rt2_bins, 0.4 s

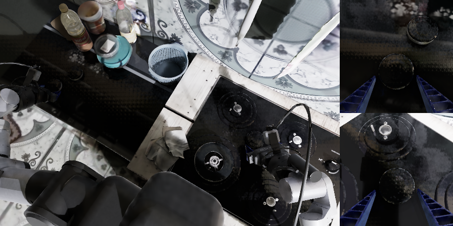R 438 -193 23, 46 46 -76, 70 -71 0, 82. L 244 690 -79, 63 11 -77, 16 -99 -1, 81. Camera 115 3 959, 27 15 -95, 50 -87 0

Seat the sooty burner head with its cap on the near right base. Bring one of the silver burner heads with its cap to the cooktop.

0 128 128 127 128 128 127 138 129 128 128 128 128 128 138
